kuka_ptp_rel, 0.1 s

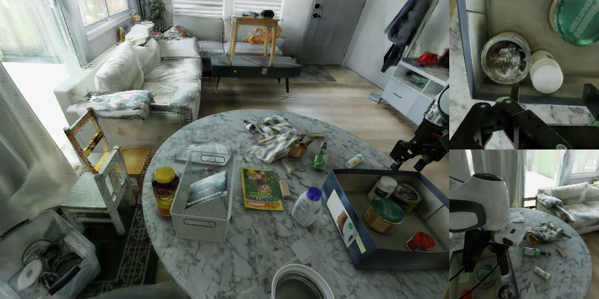R joints -26 -1 -8 -137 0 138 -1, 406 -285 166, -1 -1 -100, 56 83 -2, 72. Camera 366 465 595, 61 -49 -63, -60 -80 5

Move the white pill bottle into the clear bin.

PTP_REL {A1 0.01, A2 -0.06, A3 0.02, A4 -0.05, A5 -0.06, A6 -0.02, A7 0.08}
GRIP(71.8)
